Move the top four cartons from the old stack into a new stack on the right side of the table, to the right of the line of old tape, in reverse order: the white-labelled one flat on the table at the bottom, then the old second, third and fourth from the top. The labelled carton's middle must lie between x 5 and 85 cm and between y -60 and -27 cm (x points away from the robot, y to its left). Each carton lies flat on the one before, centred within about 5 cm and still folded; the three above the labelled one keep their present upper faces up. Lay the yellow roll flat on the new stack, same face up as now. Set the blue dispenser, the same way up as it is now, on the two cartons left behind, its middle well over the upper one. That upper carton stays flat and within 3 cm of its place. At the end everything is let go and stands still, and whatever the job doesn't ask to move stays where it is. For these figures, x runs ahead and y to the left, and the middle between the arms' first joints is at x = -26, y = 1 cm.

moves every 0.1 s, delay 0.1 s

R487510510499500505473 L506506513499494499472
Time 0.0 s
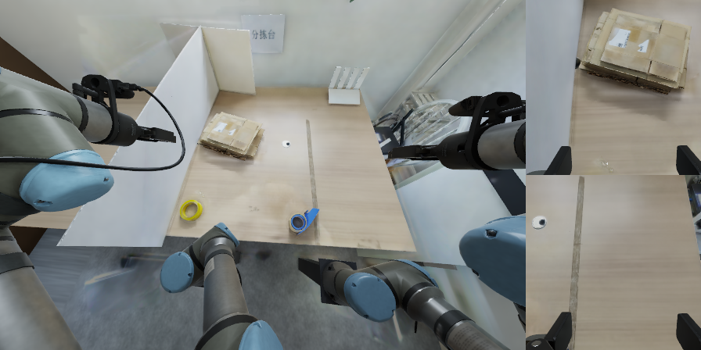C564 R601594309505588548600500491088 L419590327503586551600502492088

R473520521498499509473 L511512527498488498472
R460530531497499514473 L520521546496480497474
R456533534497498515489 L523525554495477497489
R451536537497498517500 L527528561494474496500
R450538539497498518500 L526527562494473496500
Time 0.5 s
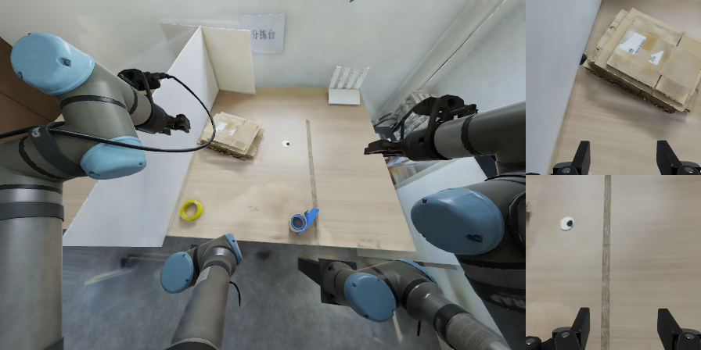C564 R586605320488589545598517492061 L426598343493589546599499517060

R449538540497498519500 L527527563494472496500
R449539540496498519500 L527527563495472496500
R449538540496498518500 L527528563495473496500
R449539539496499518500 L527529562495473496500
R448538539497499518500 L528529562494473496500
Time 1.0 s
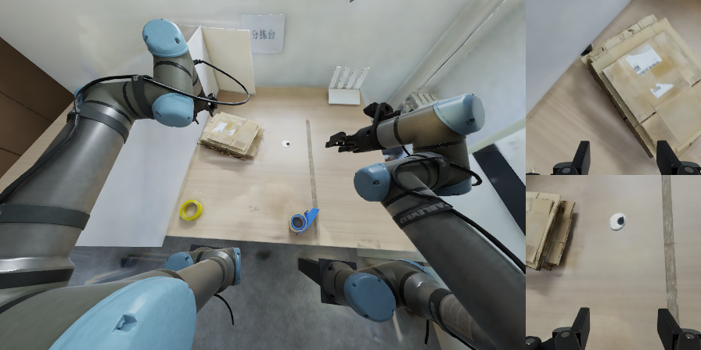C564 R563622339461583540589544494061 L439610372482593532582496558060

R448539539497498518500 L528529562494472496500
R448538540497498518500 L527528562494473496500
R448538539496498518500 L527528560494473497500
R448537540496498518500 L522524551495478497500
R448538540496498518500 L519520542496481498500
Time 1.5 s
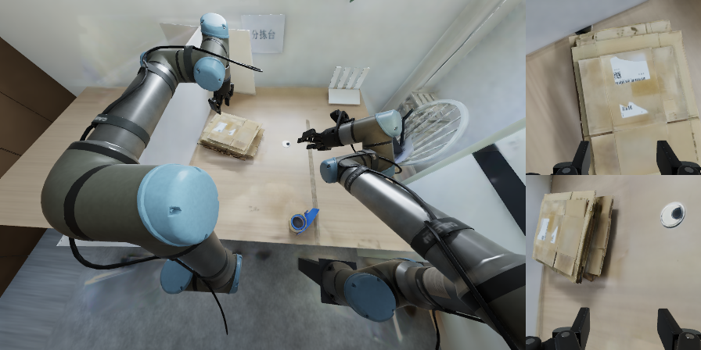C564 R539639357438570535573568493061 L451623400478596514550499587060

R449538540497498519500 L510511523498490498500
R448537539497498519500 L505505510499496499500
R449537539497498518500
R448538540496498518500
R451537538496498517500
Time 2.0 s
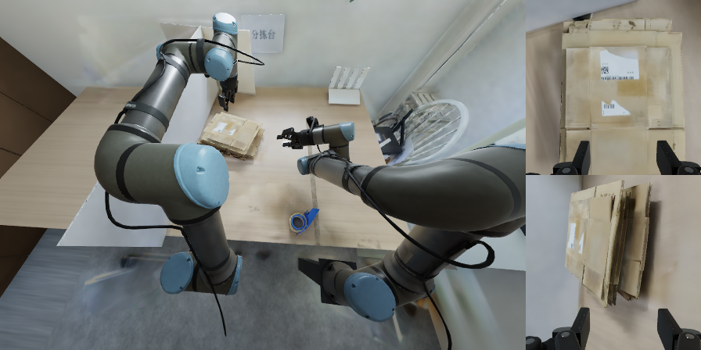C564 R515656376419550530550586492061 L455627408478597509539501592060

R452536536496498517500
R458531532497498515500
R461529529497498514500
R478518517498499508500
R490509506499500503500
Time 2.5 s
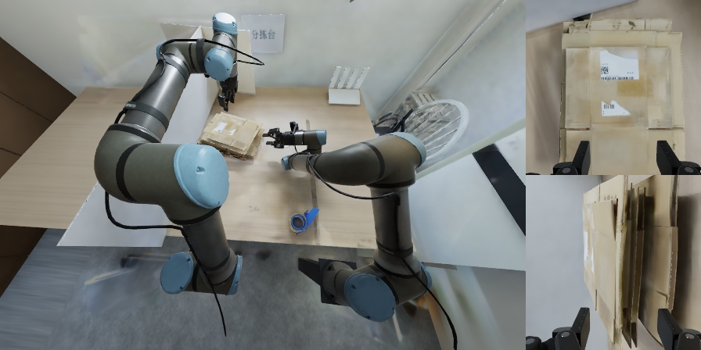C564 R496670391408530525528595488061 L455627408478597509539500592060

hold
hold
hold
hold
L491509503501500502500
L482518507502500504500
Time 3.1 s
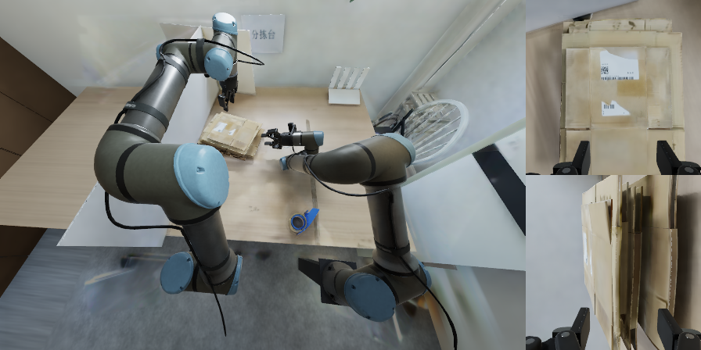C564 R495672392408529525527595488061 L455627408478597509539500592060

L468530512503500506500
L461536515503500507500
L454544518503499508500
L452547519503499508500
L451548519503500508500
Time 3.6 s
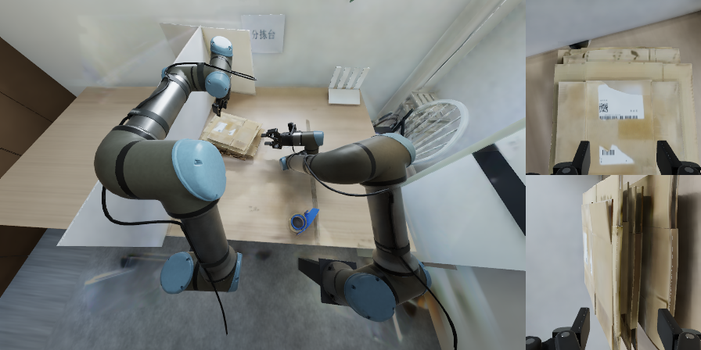C564 R495672392408529525527595488061 L439641414468594514538499592060

L451548519502500509500
L452547519502500509500
L453547518503499508500
L465543513502500506500
L476539509501500504500
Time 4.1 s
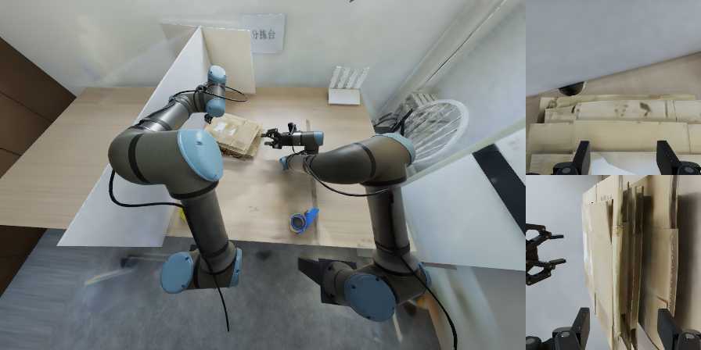C564 R495672392408529525527595488061 L417662423456588518538500593060

L490531504
L495526501
L500515500
L500508500
L500503500
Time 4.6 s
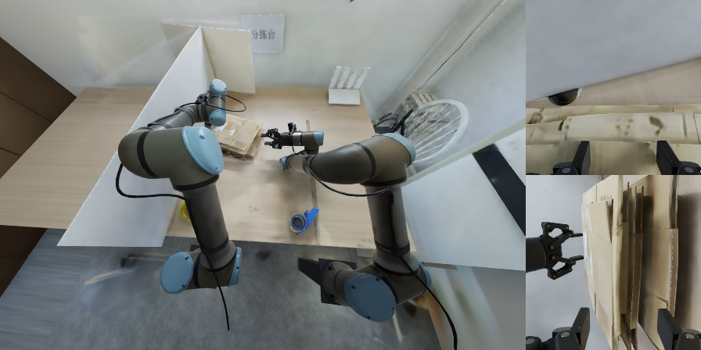C564 R495672392408529525527595488061 L413673425454587519538500593060

L500502500
L500502500
hold
L500502500
L500503500
L500503500
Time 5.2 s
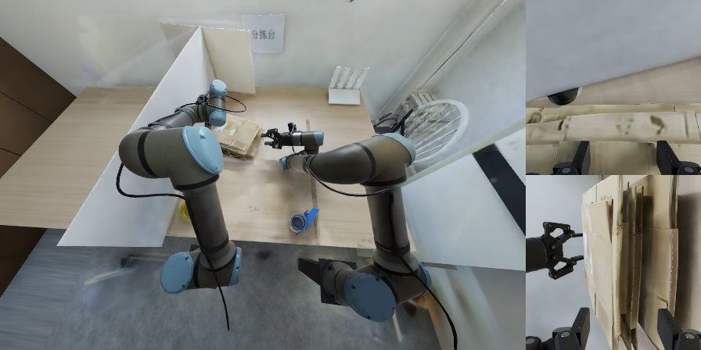C564 R495672392408529525527595488061 L413673424454587519538500593060

L500503500
L500503500
L500503500
L500503499
L500503499
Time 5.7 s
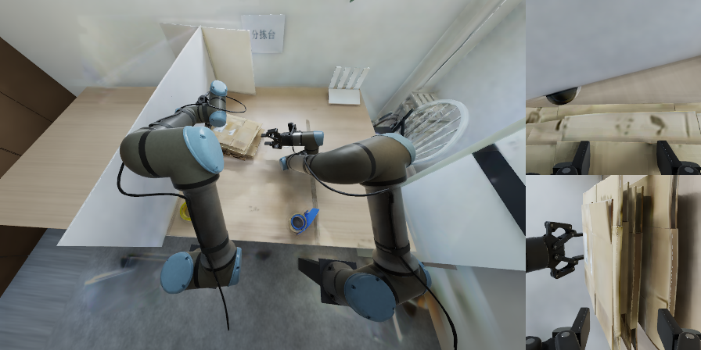C564 R495672392408529525527595488061 L413674425454587519538500593060

L500504499
L500504500
L500504500
L500500500
L500500500
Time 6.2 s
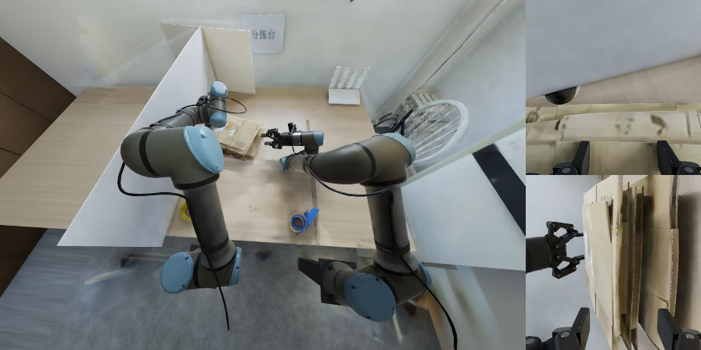C564 R495672392408529525527595488061 L413675425454587519538500593060

L500499500
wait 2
L500496500
L500493500
L500494500
L500495500
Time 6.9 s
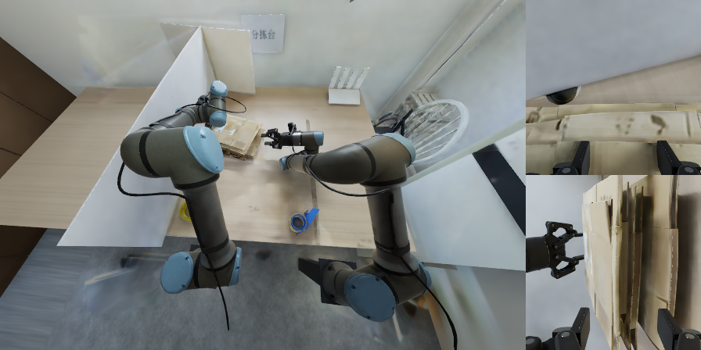C564 R495672392408529525527595488061 L413674425454587518538501593060

L510497496
L520497492
L529498488
L529498487
L529498487
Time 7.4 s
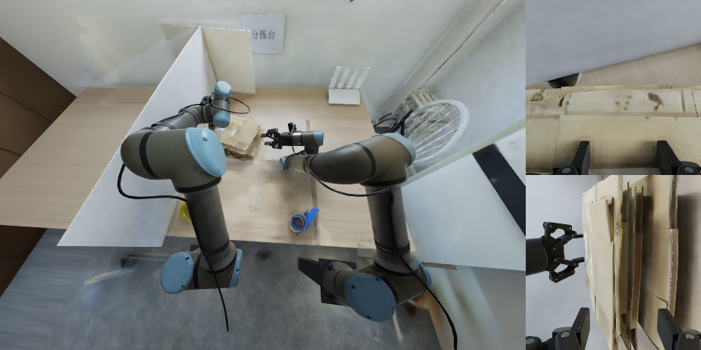C564 R495672392408529525527595488061 L420674422454587518538500593060

L528498488
R493502503 L518498493
R485504505 L508498497
R478507507 L499486500
R477509507 L497473501
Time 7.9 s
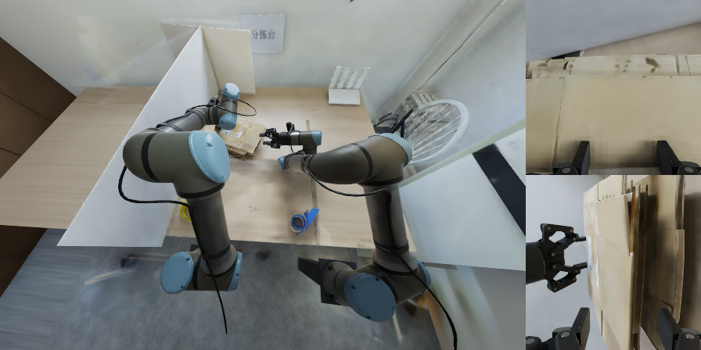C564 R491672393408529525527596488061 L428674418454587518538501593060

R477509507 L509454498499500496500
R478509507 L522446494498500492500
R487506504 L537439489496500489500
R495504502 L541439487496500489500
R500502500 L543440487496500488500
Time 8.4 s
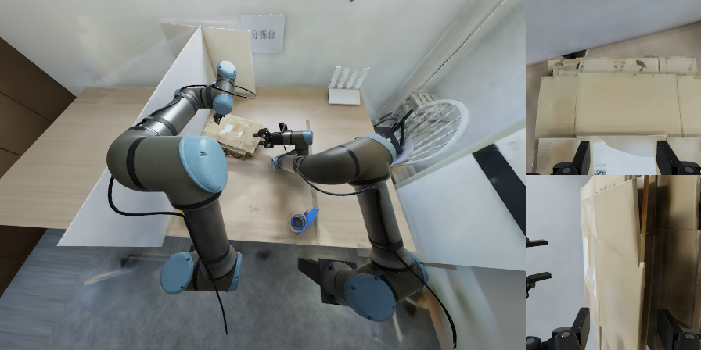C564 R482675396408529525527596488061 L436653416463592515538501593060

R500502501 L541442487496500488500
R500502501 L534452490497500490500
L527462491497500493500
L514480496499500496500
L506490498
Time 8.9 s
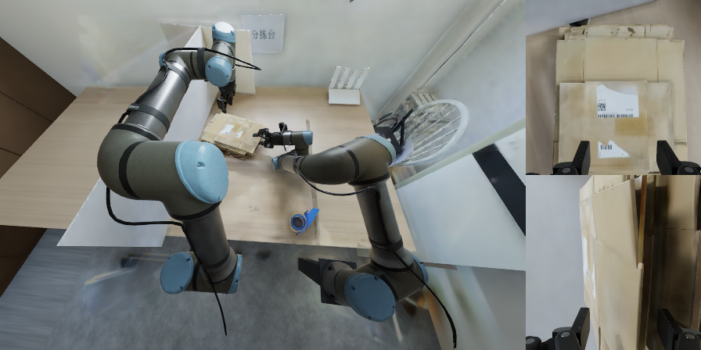C564 R482675396408529525527596488061 L452631411477597509538500593060

hold
hold
hold
hold
R501497500501499502460
R501493500502499503460
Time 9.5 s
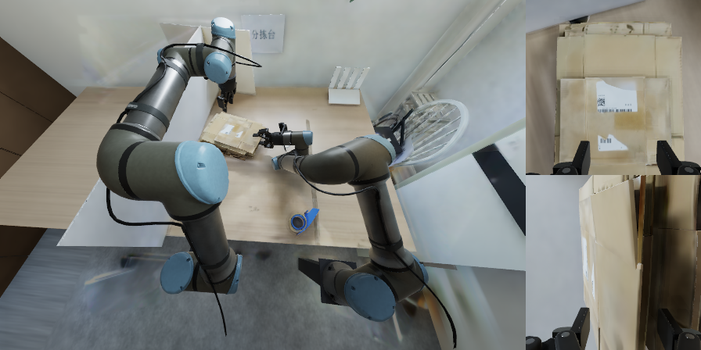C564 R482675396408529525527596488061 L453630410478597509538500592060

R500484499502499505460
R500478499502500504460
R507463497502501504473
R514451495502502504480
R535449490502507504492
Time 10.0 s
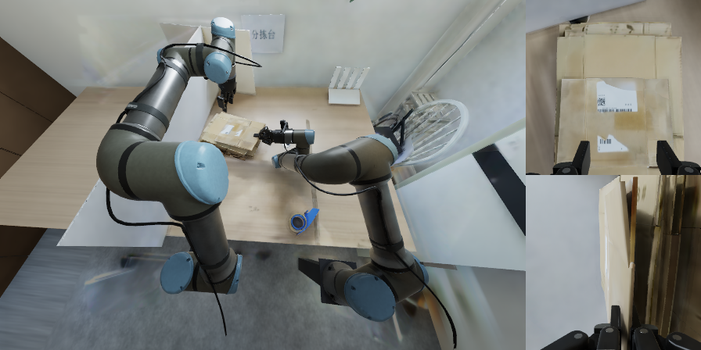C564 R484666395406523526521597491007 L453629410478597509538500592060

R551455486501511504495
R569470487501517502495
R573481491499519501495
R578494494498520499496
R578496495498520499496
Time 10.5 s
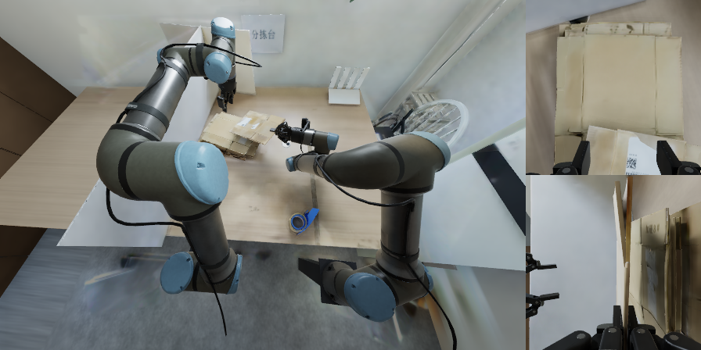C564 R510651390413520546515598487005 L453629410478597509538500592060

R578499495498520499496
R577499495498521499496
R578499494498521498496
R578499494498521498496
R578499494498520498496
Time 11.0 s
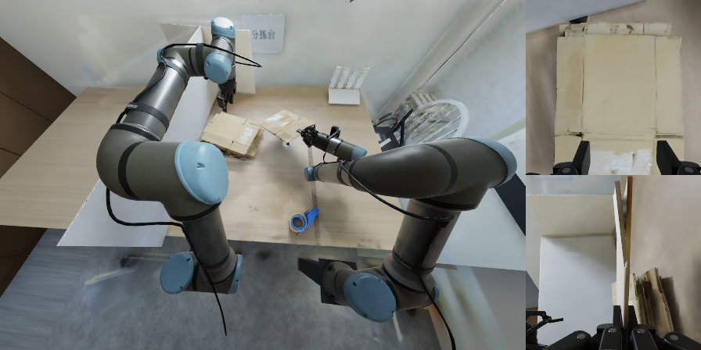C564 R546652388433524571512597478005 L453629410478597509538500592060

R578500495498520499496
R579499494498521498496
R579500494498521499496
R578499494498521498496
R577500494498520499496
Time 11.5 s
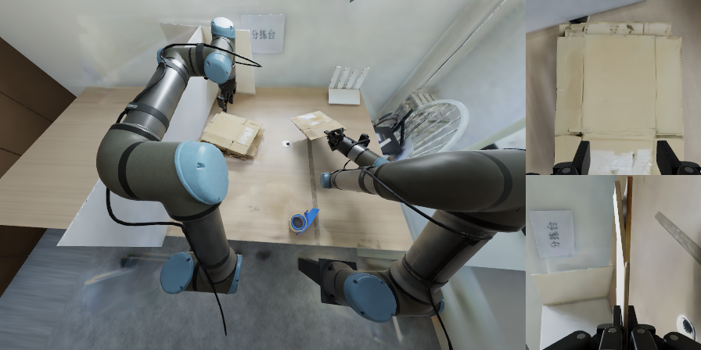C564 R582653385460528587506596472005 L453629410478597509538500592060

R574505495497520498496
R571510495497519499496
R554524499497517499496
R540536501496515499496
R519546504496510500496
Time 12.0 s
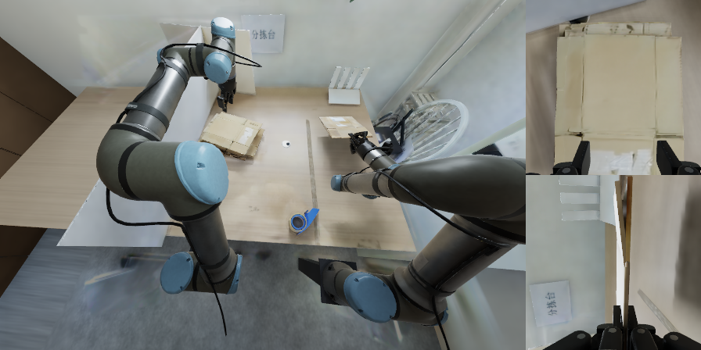C564 R613658384489533594499594466005 L453629410478597509538500592060

R508545505496507500496
R499536504498503500496
R499526502
R499511500
R499504500
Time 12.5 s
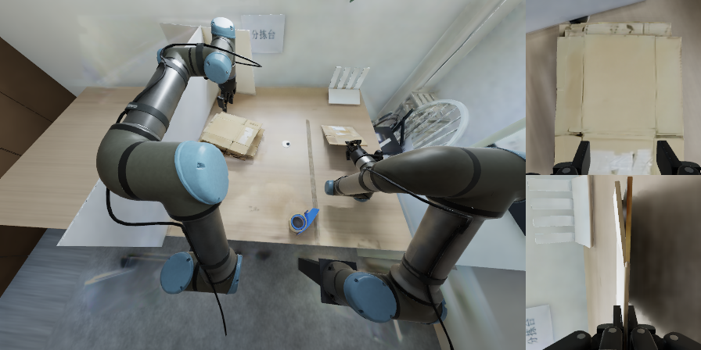C564 R616675385497537593496593463005 L453629410478597509538500592060

hold
hold
R499508497497500500540 L490509505500500502500
R499516494493500501540 L480517509501500504500
R499524492490500501540 L464531515502500506500
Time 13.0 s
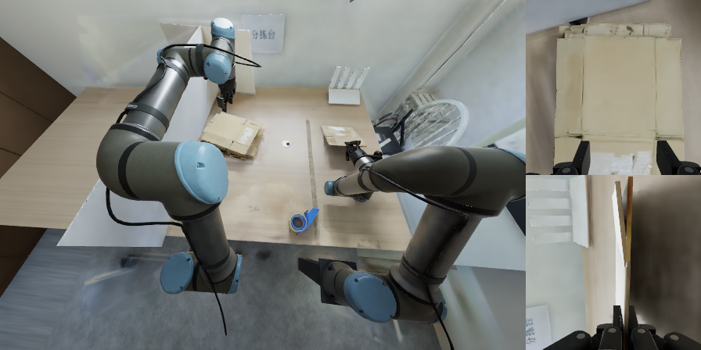C564 R616677385497539592496592461011 L451631411477597510538500592060

R499523492490500501540 L457538518503501507500
R499518485492500501530 L450544521503501508500
R498512478494500501517 L449544522503501508500
R497502470 L447546522503500508500
R497495467 L447546522503501508500
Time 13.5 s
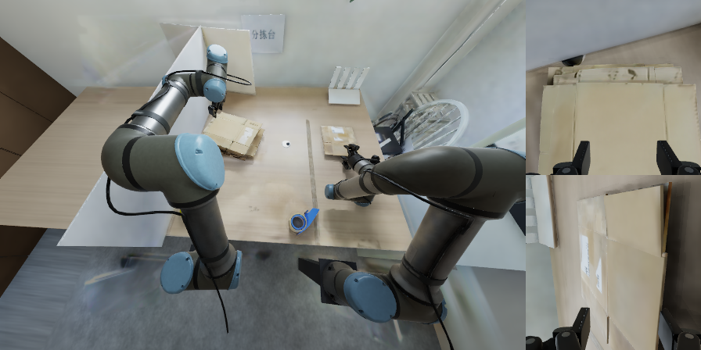C564 R615686378496551586494586449060 L430648420466593515539499592060

R497479469 L448546521503501509500
R498468472 L448545521502501509500
R498464480 L460542516502500507500
R499469484 L471540512501500504500
R499482493 L487532505
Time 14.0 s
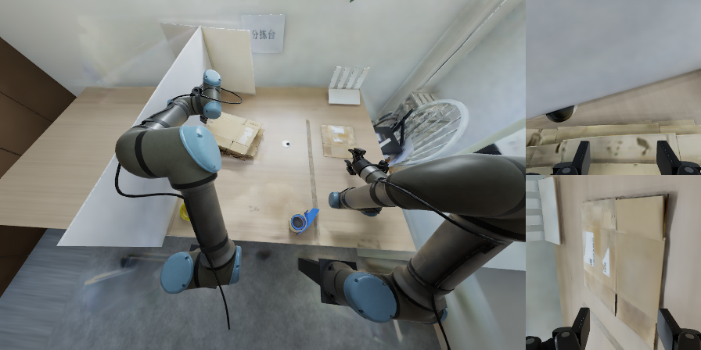C564 R614676365496551586494585448061 L408667429455587520540500592060

R500492497 L494528502
L500516499
L500509500
L500502500
L500502500
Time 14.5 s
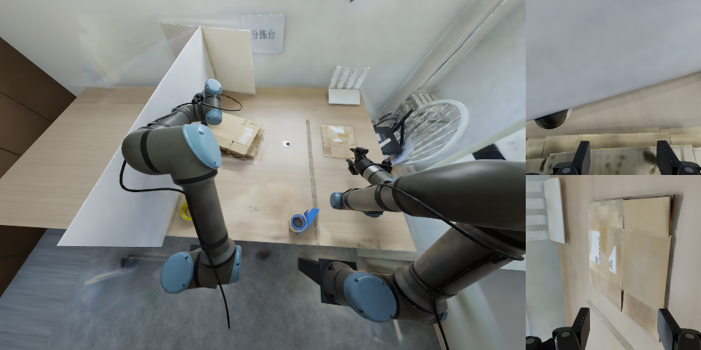C564 R614673364496551586494586449061 L406675430454587520540500592060

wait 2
R487498503501496500500 L509502496
R474497506501492500500 L517501493
R452494511501486500500 L524501490
R441494514501483500500 L524498490
R430491517502480500500 L516499493
R428491517502479500500 L507498497
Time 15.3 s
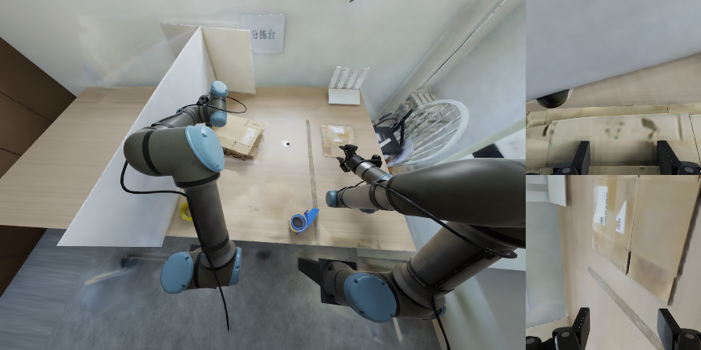C564 R597671368481550584503586450061 L414676427454587520540500592060

R426493517502478500500 L499487500
R426494517502478501500 L497477501
R426496517503478501500 L508461498499500497500
R426497517503479502500 L519455493498500495500
R426500517503479502500 L535449487497499492500
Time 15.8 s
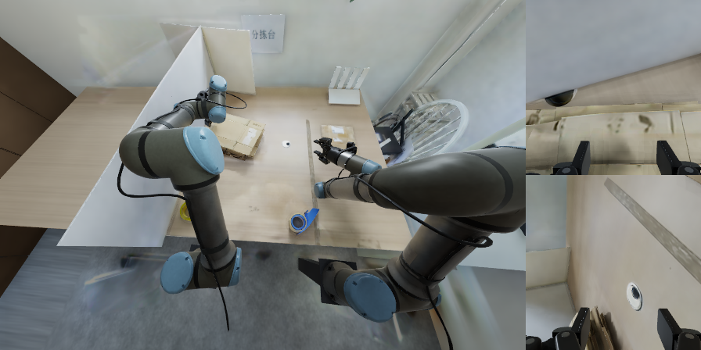C564 R563668376452546575518588457061 L416667426456588518540501592060

R426501517503479502500 L541450485497499491500
R426503516503478502500 L545449483497499490500
R426505516503478503500 L545449483497499490500
R427508516503478504500 L543452484497499491500
R427509516504479504500 L541455485497499491500
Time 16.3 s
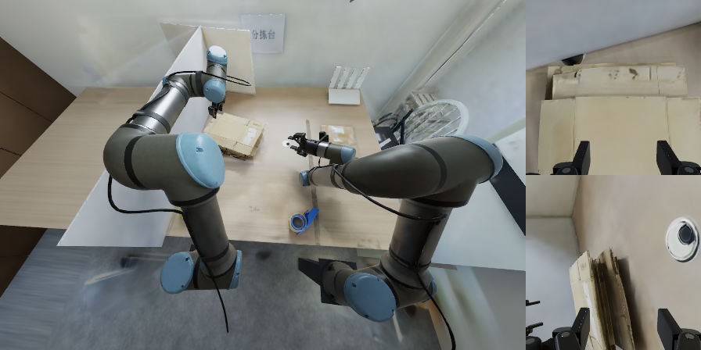C564 R530669384428540556527591469061 L434645419469594513539500592060

R427510515504479504500 L533463487497499493500
R427510515504479504500 L527469489498499494500
R433510515503482504500 L515483495
R438510515503485503500 L507492498
R448510513502491502500 L501498500
